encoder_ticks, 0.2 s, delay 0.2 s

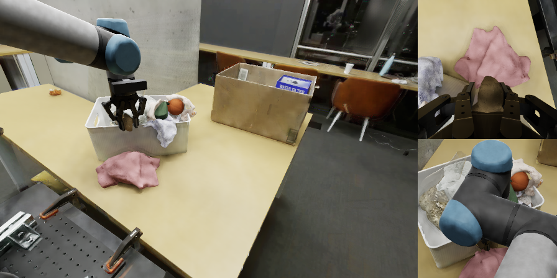R joints -182 -87 110 -111 -92 109, 478 107 203, -3 -4 -100, -94 35 2, 35. Camera 94 -417 549, 73 41 -54, 53 -85 7
-23,1057,3300,786,998,3283,35

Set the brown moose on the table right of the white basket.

22,1090,3191,922,921,3335,0
